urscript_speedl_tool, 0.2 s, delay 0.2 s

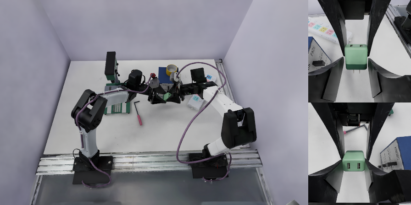R 85 772 495, -91 41 11, 13 2 99, 41. L 64 787 499, 98 14 -13, -14 -1 -99, 52. Camera 954, 1 86 51, 100 -1 0

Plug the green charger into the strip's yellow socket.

speedl(in_tool([0.000, 0.000, 0.000, 0.00, 0.00, 0.00]), a=5) # right
rq_move(255) # right
speedl(in_tool([-0.005, 0.000, -0.012, 0.00, 0.00, 0.00]), a=5) # left
rq_move(101) # left
